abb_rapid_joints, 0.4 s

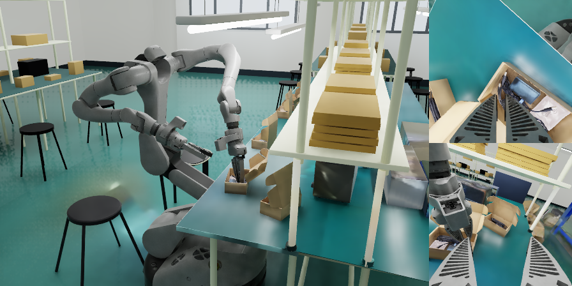R joints -155 5 5 -168 -20 -24 17, 364 -257 202, 93 0 -36, 12 -95 30, 119. L joints -23 2 127 -98 -42 31 -26, 482 -140 54, 23 -24 -94, -66 67 -33, 16. Camera 901 -1675 814, -31 89 -34, 94 33 0
T_ROB_R: MoveAbsJ [-154.7,5.5,5.0,-167.6,-20.3,-23.9,17.0], vmax, fine, tool0;
T_ROB_R: g_MoveTo 119.1;
T_ROB_L: MoveAbsJ [-22.7,2.4,127.4,-98.1,-42.1,30.5,-25.6], vmax, fine, tool0;
T_ROB_L: g_MoveTo 15.8;

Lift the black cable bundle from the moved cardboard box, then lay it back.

T_ROB_L: MoveAbsJ [-19.1,0.2,128.4,-93.5,-40.5,29.2,-25.1], vmax, fine, tool0;
T_ROB_L: g_MoveTo 17.3;
